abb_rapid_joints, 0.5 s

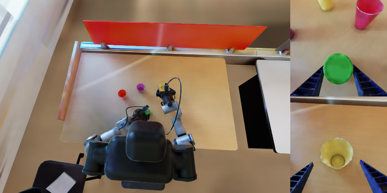R joints -24 -17 17 -82 -5 38 -72, 551 -166 87, 81 14 -57, 17 -99 0, 102. L joints -13 25 -49 -112 3 53 67, 333 -19 73, 54 -45 -70, -64 -77 0, 59. Camera 49 -25 1346, 32 2 -95, 5 -100 0
T_ROB_R: MoveAbsJ [-23.8,-16.7,16.9,-81.9,-5.4,38.4,-71.7], vmax, fine, tool0;
T_ROB_R: g_MoveTo 102.0;
T_ROB_L: MoveAbsJ [-13.4,25.2,-49.0,-111.6,2.8,53.4,67.2], vmax, fine, tool0;
T_ROB_L: g_MoveTo 58.9;

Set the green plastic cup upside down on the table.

T_ROB_R: MoveAbsJ [-32.2,-17.0,20.7,-66.5,-6.1,30.4,-67.7], vmax, fine, tool0;
T_ROB_R: g_MoveTo 57.2;
T_ROB_L: MoveAbsJ [-13.2,24.7,-49.3,-109.9,2.1,51.9,67.2], vmax, fine, tool0;
T_ROB_L: g_MoveTo 74.2;
